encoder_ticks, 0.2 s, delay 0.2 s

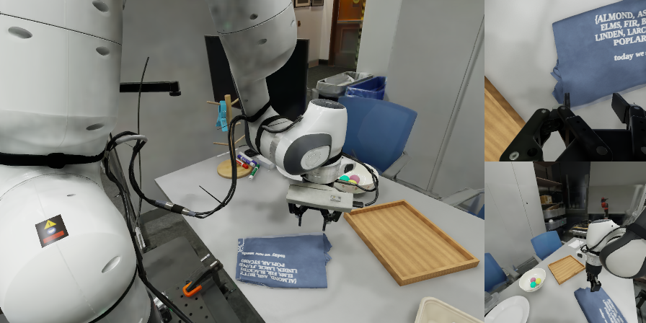R joints 8 20 -2 -139 10 160 -40, 487 52 117, 1 5 -100, -60 80 3, 59. Camera 61 -300 631, 46 74 -50, 83 -56 -7
2138,2280,2028,464,2158,3870,1595,59

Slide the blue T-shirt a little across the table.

2122,2387,2019,536,2131,3901,1552,60
